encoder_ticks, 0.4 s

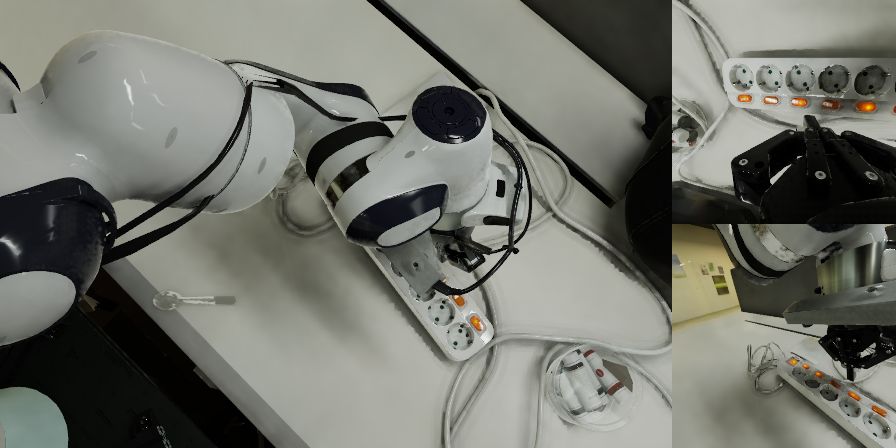R joints 4 38 -23 -114 4 150 -8, 568 -237 81, -4 -21 -98, 18 96 -21, 0. Camera 311 -277 1039, 19 18 -97, 69 -73 0
2088,2480,1786,753,2095,3757,1953,0

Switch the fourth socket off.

2077,2463,1794,741,2101,3759,1933,0
